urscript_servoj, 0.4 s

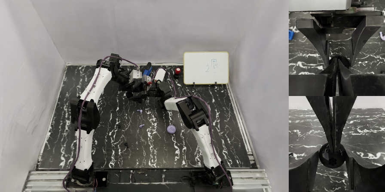R joints 28 144 89 68 -61 12, 438 101 111, 0 99 11, 100 0 0, 49. L joints -15 130 124 -71 42 70, 441 92 147, 0 -70 -71, -100 0 -1, 0. Camera -123 31 975, 53 -1 -84, -1 -100 0
servoj([0.4876, 2.5190, 1.5509, 1.1908, -1.0568, 0.2012]) # right
rq_move(115) # right
servoj([-0.2656, 2.2634, 2.1703, -1.2317, 0.7353, 1.2152]) # left
rq_move(255) # left

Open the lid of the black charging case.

servoj([0.4876, 2.5191, 1.5478, 1.1908, -1.0567, 0.2012]) # right
rq_move(147) # right
servoj([-0.2448, 2.2301, 2.0840, -1.1936, 0.7368, 1.2321]) # left
